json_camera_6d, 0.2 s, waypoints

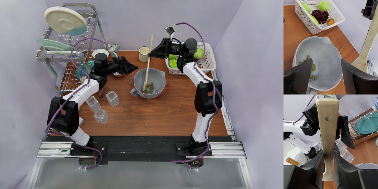R 47 -214 813, -99 -9 -9, -4 -40 92, 18. L -51 -159 889, 81 -42 40, 53 26 -80, 54. Camera 965, 1 -48 -88
{"right": {"position": [0.047, -0.214, 0.813], "rotation": [0.120, -0.914, -0.388, -0.043, -0.396, 0.917], "gripper": 0.018}, "left": {"position": [-0.051, -0.159, 0.889], "rotation": [-0.234, -0.870, -0.434, 0.534, 0.258, -0.805], "gripper": 0.054}}

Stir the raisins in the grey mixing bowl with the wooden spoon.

{"right": {"position": [0.074, -0.213, 0.824], "rotation": [0.120, -0.810, -0.573, 0.059, -0.571, 0.819], "gripper": 0.000}, "left": {"position": [-0.035, -0.164, 0.940], "rotation": [0.038, -0.915, -0.402, 0.650, 0.328, -0.686], "gripper": 0.055}}
